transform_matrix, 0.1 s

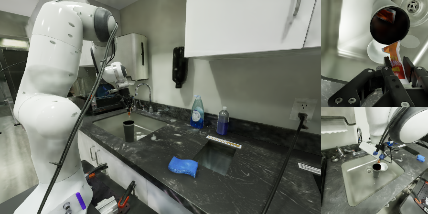R 524 252 119, 5 -26 -96, 98 19 0, 26. Camera -101 -460 400, 79 54 -27, 56 -83 -1
matrix: -0.187 0.981 0.047 0.524 0.947 0.192 -0.259 0.252 -0.263 -0.004 -0.965 0.119; gripper: 0.026

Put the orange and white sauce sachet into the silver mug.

matrix: -0.184 0.982 0.047 0.524 0.948 0.190 -0.253 0.252 -0.258 -0.002 -0.966 0.106; gripper: 0.000
